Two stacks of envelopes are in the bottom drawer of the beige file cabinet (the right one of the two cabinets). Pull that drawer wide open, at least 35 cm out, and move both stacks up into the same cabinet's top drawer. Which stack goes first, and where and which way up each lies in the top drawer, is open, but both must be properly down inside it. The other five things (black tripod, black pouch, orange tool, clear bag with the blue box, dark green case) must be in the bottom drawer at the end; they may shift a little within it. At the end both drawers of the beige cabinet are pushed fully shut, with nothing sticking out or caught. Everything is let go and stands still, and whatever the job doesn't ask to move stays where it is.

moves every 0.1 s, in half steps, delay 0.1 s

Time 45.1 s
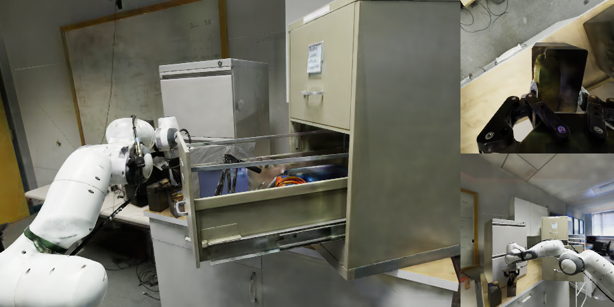C514 R438618560510599507449499586058e417548435

R484520485
R480518484
R477516481
R475514480494498500490
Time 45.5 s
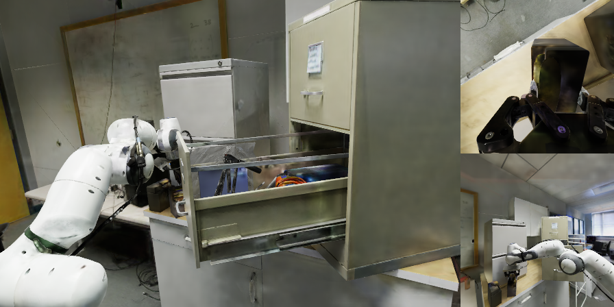C514 R439619561510599508449498586058e417549435

R475514480494498500490
R475514480494498500490
R475514480494498500490
R475514480494498500490
R475514480494498500490
R489508489494498500490
R500500500494498500490
R500500500494498500519
R500500500494498500519
R501502498496496500519
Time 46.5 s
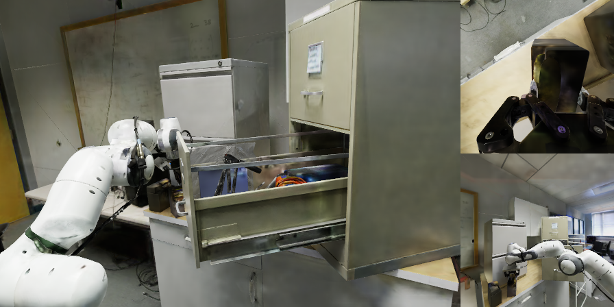C514 R439619561510599508450498586061e417550436

R500500496496496499514
R499494491496496499505
R499490491
R499490491496496499500
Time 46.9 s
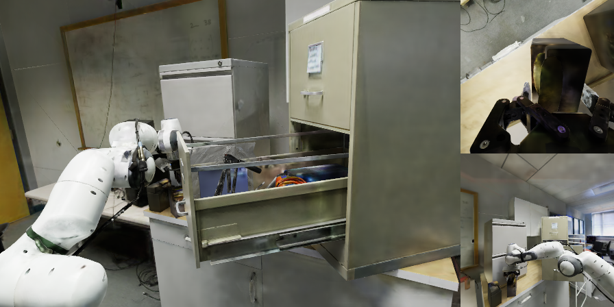C514 R439620562510599507450498586077e417551436

R498490493
R500490496
R499492497
R498496499
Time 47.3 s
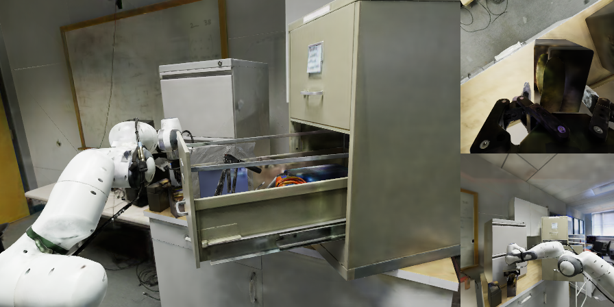C514 R439620561509599506449500586077e417551436

R498496499
R490498492
R482498487
R485482488501500496500
R491466490
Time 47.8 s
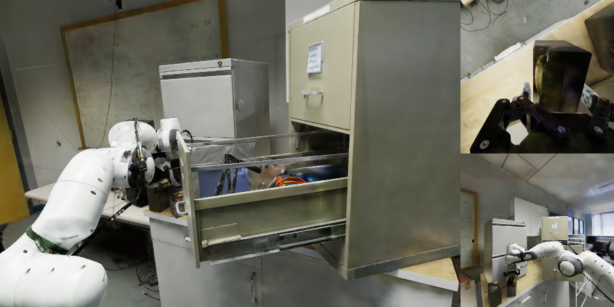C514 R438619561509599506448500585077e417551436

R504432491505502491500
R514406490504500489500
R519386467497496480500
R518376447490490470500
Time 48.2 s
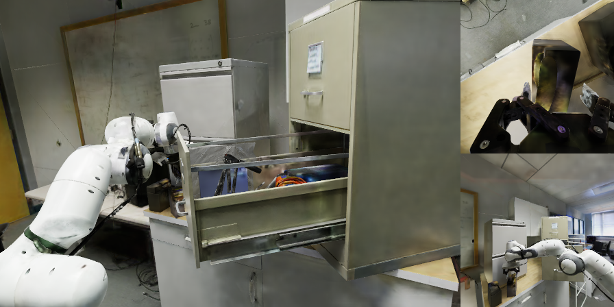C514 R438610560512599508447499585077e416548435

R510376412479482460493
R503378384469476452493
R497388356460474446487
R495396338455472444492
